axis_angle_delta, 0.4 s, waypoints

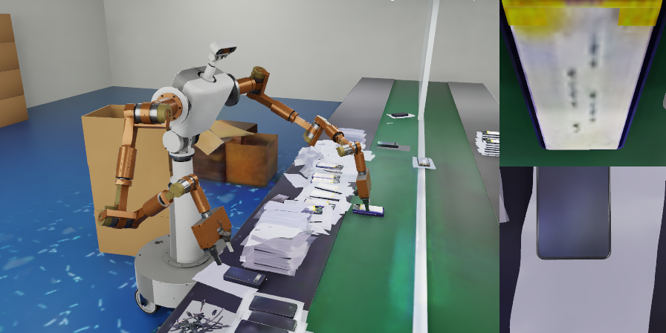R 612 -537 89, 42 4 -91, 9 -100 0, 84. L 900 233 36, 25 5 -97, -20 98 0, 78. Base. Camera 1343 -1642 896, -47 82 -34, 87 50 0

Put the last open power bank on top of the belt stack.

right position: 0.0 0.0 0.0
left position: -2.6 -2.7 5.9; rotation: -0.10 0.44 0.89 4.7; gripper: 7.8
base: 0.0 0.0 0.0
